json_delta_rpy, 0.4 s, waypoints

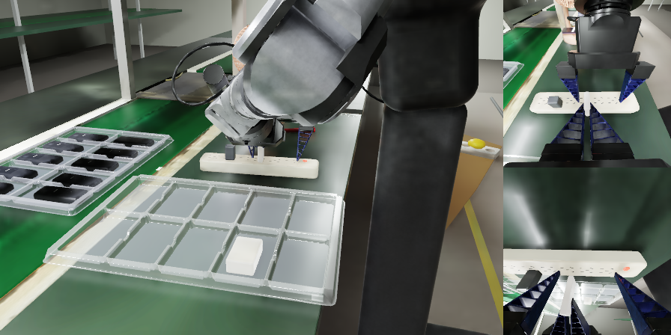R 238 -75 42, -3 38 -93, -100 -9 0, 103. L 265 -39 80, 9 -85 -53, -99 -11 1, 11. Camera 26 876 419, 25 -89 -39, -96 -27 0

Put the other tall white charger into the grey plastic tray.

{"right": {"position": {"x": -0.2, "y": -3.3, "z": -3.9}, "rotation": {"roll": -0.8, "pitch": 0.1, "yaw": -0.1}}, "left": {"position": {"x": 1.1, "y": -2.3, "z": 18.2}, "rotation": {"roll": -0.5, "pitch": -0.4, "yaw": -0.2}, "grip": 0.00}}
